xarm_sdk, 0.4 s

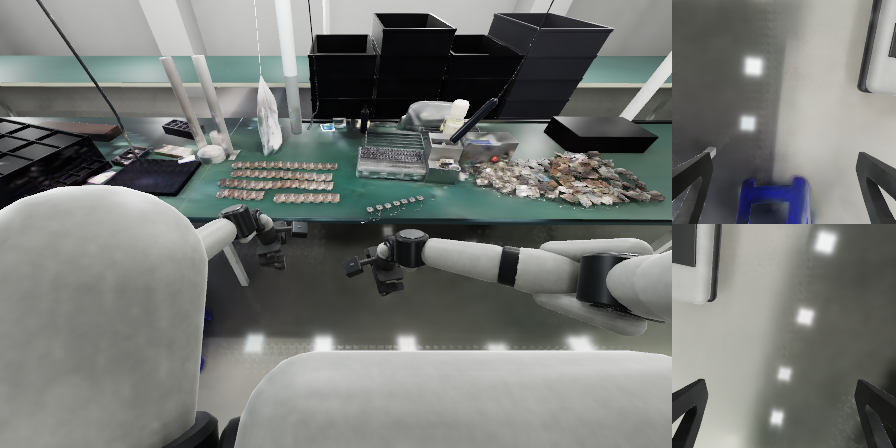R 453 -60 67, 5 5 -100, 98 21 6, 89. L 527 225 84, 7 -23 -97, -99 -10 -5, 89. Base. Camera 66 61 694, 69 0 -72, 0 -100 0
right.set_servo_cartesian([453.3, -59.8, 67.1, 176.3, -2.3, 102.4])
right.set_gripper_position(842)
left.set_servo_cartesian([526.8, 224.7, 84.3, -177.0, -13.6, -85.0])
left.set_gripper_position(842)
base.move(0.0, 0.0, 0.0)

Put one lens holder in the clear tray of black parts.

right.set_servo_cartesian([447.2, -51.0, 66.7, 178.5, -1.3, 106.4])
left.set_servo_cartesian([524.2, 222.2, 84.5, -178.9, -12.7, -87.9])
